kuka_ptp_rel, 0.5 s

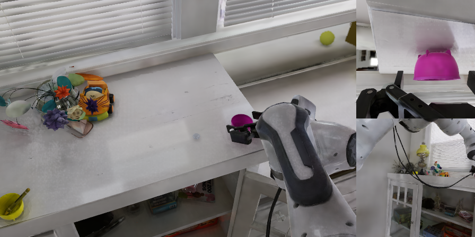R joints -41 37 15 -76 59 144 -83, 797 -364 31, 83 19 -52, -22 98 0, 88. Camera 229 51 751, 64 -26 -72, -38 -93 0

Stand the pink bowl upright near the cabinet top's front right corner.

PTP_REL {A1 -1.92, A2 -3.35, A3 0.41, A4 -3.81, A5 1.21, A6 -0.83, A7 -1.42}
GRIP(88.4)
